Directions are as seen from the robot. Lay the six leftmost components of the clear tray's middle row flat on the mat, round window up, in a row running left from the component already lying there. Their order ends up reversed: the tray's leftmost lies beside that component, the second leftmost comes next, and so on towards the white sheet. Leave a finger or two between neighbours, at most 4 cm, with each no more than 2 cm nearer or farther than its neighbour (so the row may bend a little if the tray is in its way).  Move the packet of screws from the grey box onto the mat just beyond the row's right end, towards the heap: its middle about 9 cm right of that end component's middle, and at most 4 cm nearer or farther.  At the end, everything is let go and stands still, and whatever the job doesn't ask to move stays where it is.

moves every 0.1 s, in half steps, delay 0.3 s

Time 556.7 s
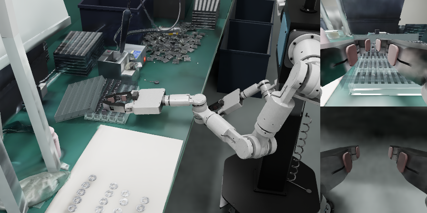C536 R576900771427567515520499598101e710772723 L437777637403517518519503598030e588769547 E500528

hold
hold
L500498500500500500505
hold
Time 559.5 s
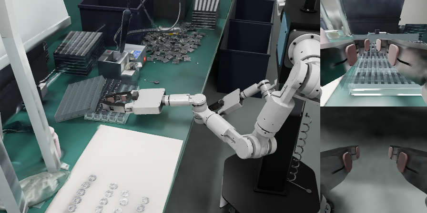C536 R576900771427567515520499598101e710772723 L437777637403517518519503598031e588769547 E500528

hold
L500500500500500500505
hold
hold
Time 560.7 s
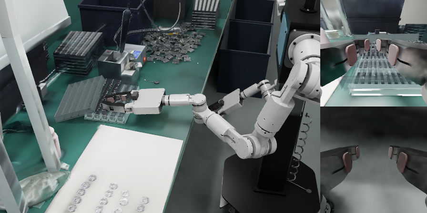C536 R576900771427567515520499598101e710772723 L437777637403517518519503598027e588769547 E500528

hold
L500494500
L500490500
L500484500
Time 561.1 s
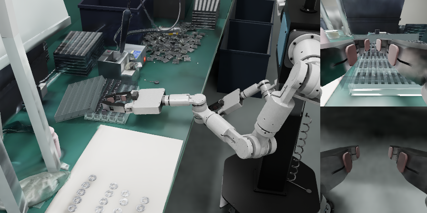C536 R576900771427567515520499598101e710772723 L437777637403517518519503598030e587769547 E500528

L502480500
L509480506498500492535
L516482511498500482534
L518478517500500480510
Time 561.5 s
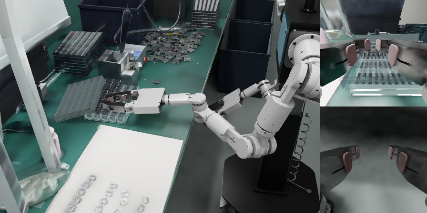C536 R576900771427567515520499598101e710772723 L437775636403518518519503598032e587769548 E500528

L513480514499500486500
L512488518501498484519
L513492524502498477520
L512490528502498477505
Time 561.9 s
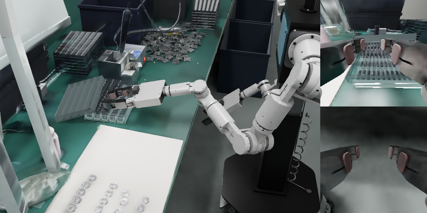C536 R576900771427567515519499598101e710772723 L440772638406530517519502598063e584766554 E500528

L510488529502498477518
L512490528501498475518
L509488525502498479505e448442524
L508490519502496477500e437428521
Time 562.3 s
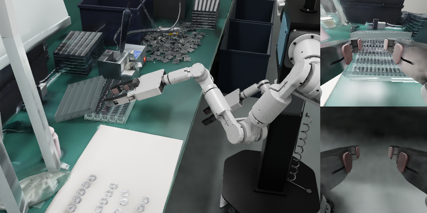C536 R576900771427567515519499598101e710772723 L444772643413546516517499598095e578759563 E500528

L507490513498496470500
L509494515499496465505
L509492515502494467500
L508494509501494475500e449406512
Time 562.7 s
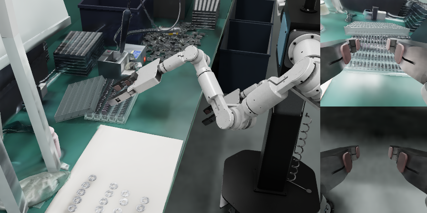C536 R576900771427567515519499598101e710772723 L446772647424564514514495599100e567745571 E500528

L504492507498498482500e451418491
L497500495496500493500
L499512496
L502520500e487496478
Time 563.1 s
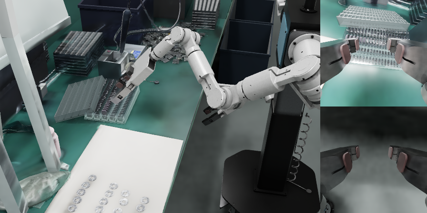C536 R576900771427567515520499598101e710772723 L449773650439578512510492599101e559730578 E500528

L500518500e483490475
L497512495
L502510498
L506508499
